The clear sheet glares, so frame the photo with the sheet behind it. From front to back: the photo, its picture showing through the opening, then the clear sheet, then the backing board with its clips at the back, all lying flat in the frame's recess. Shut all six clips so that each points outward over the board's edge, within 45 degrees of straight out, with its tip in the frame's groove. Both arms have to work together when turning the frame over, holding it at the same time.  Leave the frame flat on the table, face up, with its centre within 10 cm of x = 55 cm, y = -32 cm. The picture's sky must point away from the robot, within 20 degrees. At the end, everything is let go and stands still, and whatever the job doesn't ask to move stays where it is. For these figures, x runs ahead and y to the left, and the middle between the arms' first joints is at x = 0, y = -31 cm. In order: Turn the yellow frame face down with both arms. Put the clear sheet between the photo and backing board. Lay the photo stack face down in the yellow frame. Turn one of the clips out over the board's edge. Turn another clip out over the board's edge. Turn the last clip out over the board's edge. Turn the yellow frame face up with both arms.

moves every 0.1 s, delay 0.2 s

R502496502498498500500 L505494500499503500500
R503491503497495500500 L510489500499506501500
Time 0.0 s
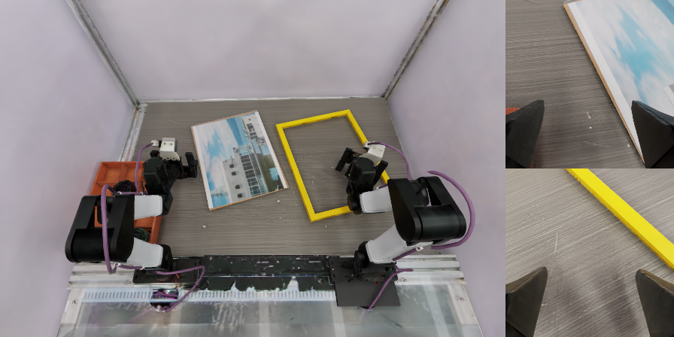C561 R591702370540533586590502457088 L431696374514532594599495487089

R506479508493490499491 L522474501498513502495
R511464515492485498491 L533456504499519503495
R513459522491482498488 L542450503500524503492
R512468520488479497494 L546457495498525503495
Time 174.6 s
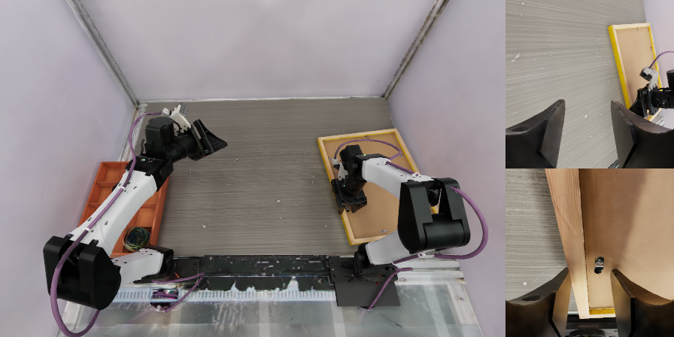C561 R574713327504600501599496511036 L470659363560542569569429483048

R493507504499501502486
R495507505499501501492
R496507506499501501493
R497506506
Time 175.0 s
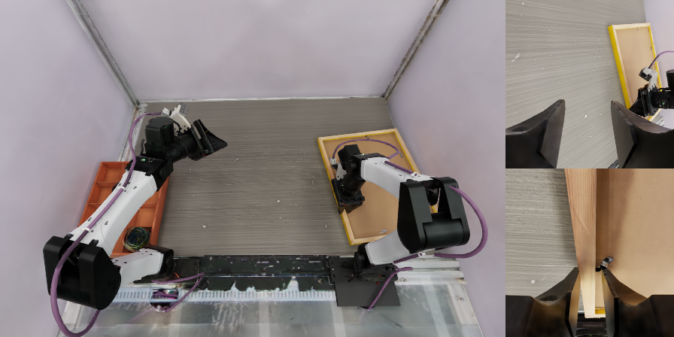C561 R572713327501600500599498511021 L470659363560542569569429483048

R497506506
R497506507
R498506507
R498506507
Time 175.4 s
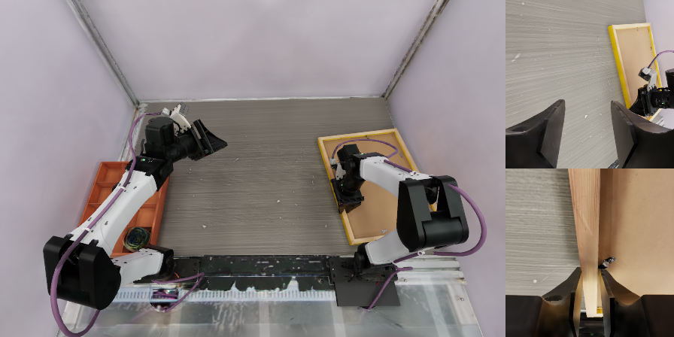C561 R572713327501600499599499511017 L470659363560542569569429483048

R498506507
R498506507
R498506506
R498506507
R498506507
R498506507
R498506507
R498506507
R498506507
R498505507
R499504507
R500502508501500501510
R500499509501500501510
R501498509501500500511
R503498509
R504499509
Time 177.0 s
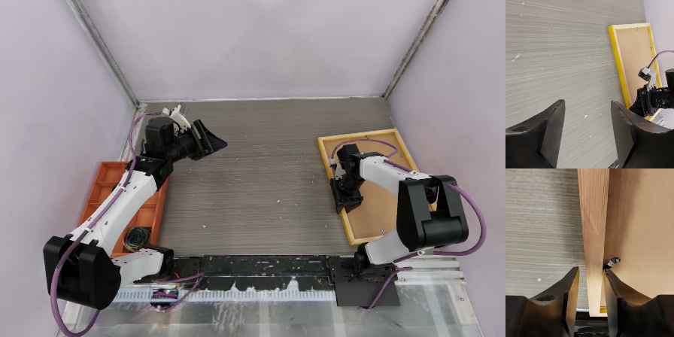C561 R571713327499600499599501511026 L470659363560542569569429483048

R504500509
R504503508
R504506508
R504507508
R504507508
R504508508
R503508508501500498496
R503508508
R502508508501500499489
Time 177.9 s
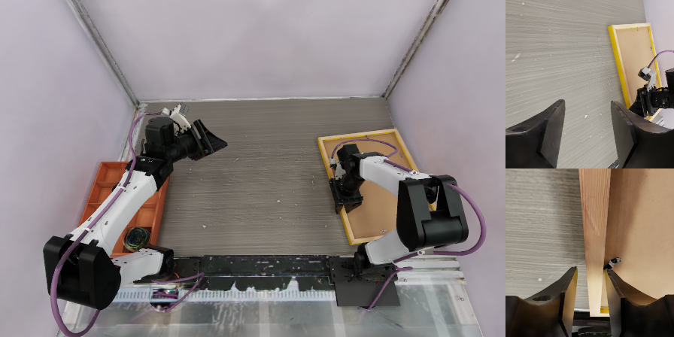C561 R571713327499600499599501511029 L470659363560542569569429483048

R500508507501500499492
R499508507501500500492
R497508507
R497508507
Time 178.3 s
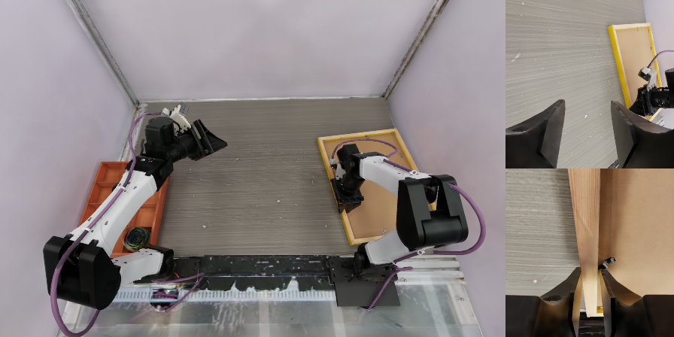C561 R572713327502600499599499511018 L470659363560542569569429483048

R497508507
R497508507
R497508507
R497508507
R497508507
R497508507
R497508507
R497508507
R497508507
R497508507
R497508507
R497508507
R497507507501500501495
R498505507501500501505
R495504507501500501490
R494502508501500501494
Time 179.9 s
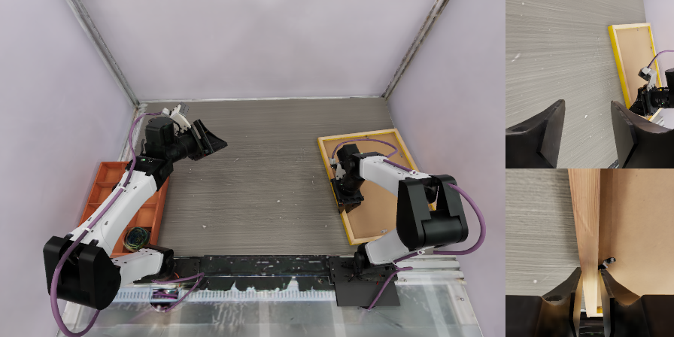C561 R572713327501600499599499511017 L470659363560542569569429483048

R489502508
R484502509
R478502510
R474502510501501501506
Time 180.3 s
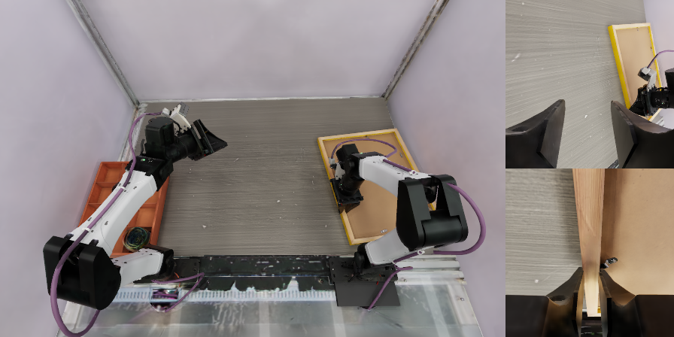C561 R571713327502600499599499512014 L470659363560542569569429483048

R473502510
R474502510
R479502510501501503500
R481502510501501503500
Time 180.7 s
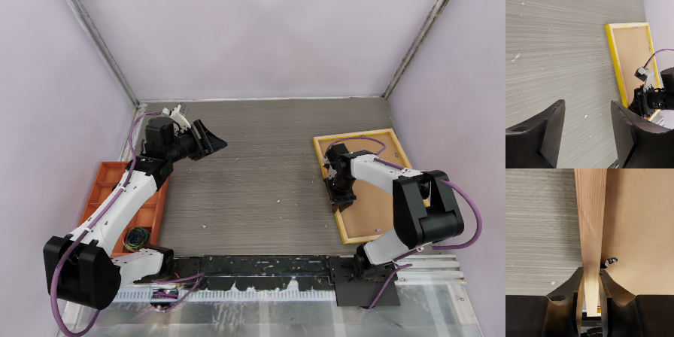C561 R566713328503600499599497512015 L470659363560542569569429483048

R482502510501501503500
R480502510502501503500
R480502510502500504500
R481502510502500504500
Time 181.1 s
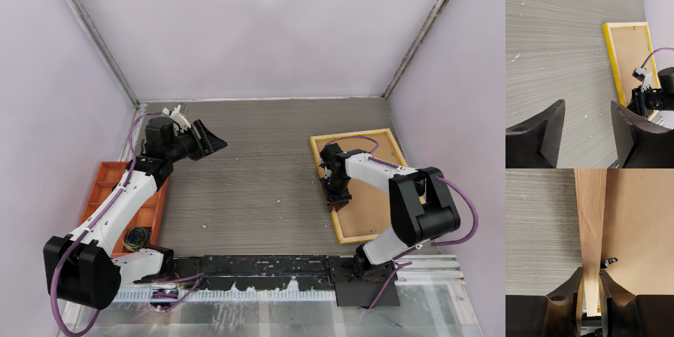C561 R563713329504600499599496511015 L470659363560542569569429483048

R482502510501500504500
R484502510501500504500
R485502510501500504500
R487502509502500504500
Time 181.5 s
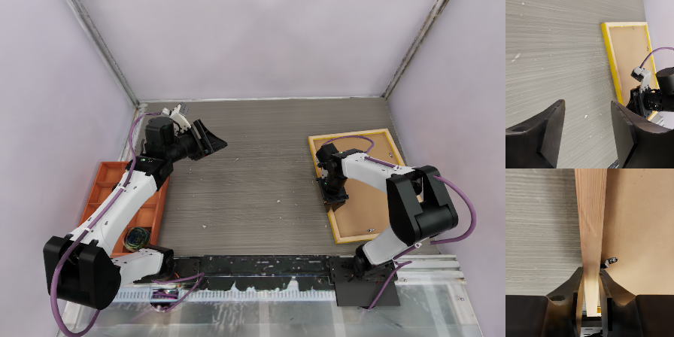C561 R561713329504600499599496511015 L470659363560542569569429483048

R488502509502499504500
R488502509502499504500
R488502509502499504500
R489502509502499504500
R490502509502499504500
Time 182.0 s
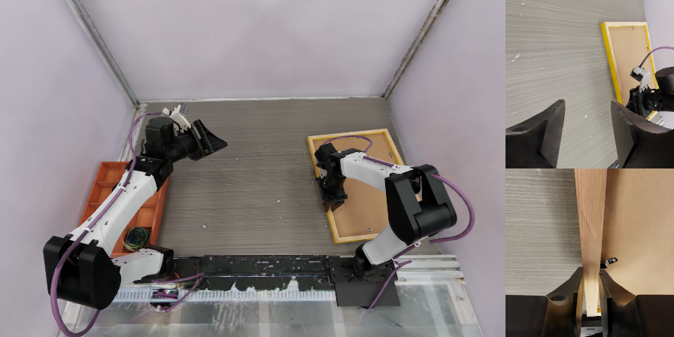C561 R560713329504600499599496510015 L470659363560542569569429483048

R491502508502499504500
R491502508502499504500
R491502508502499504500
R491502508502499504500
R491502508502499504500
R491502508502499504500
R491502508502499504500
R491502508502499504500
R491502508502499504500
R491502508502499504500
R491502508502499504515
R491502508502499504515
